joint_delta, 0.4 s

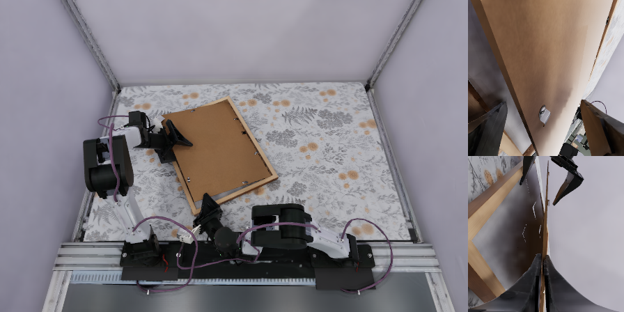R joints 86 134 52 84 49 -82, 175 138 73, 79 61 -1, 12 -13 98, 3. L joints 9 112 66 -25 46 -23, 377 234 50, 33 -68 -65, 27 -60 76, 82. Camera -158 19 959, 49 2 -87, 1 -100 -2

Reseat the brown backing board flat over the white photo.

R500500500500500500497 L492481460499489497502
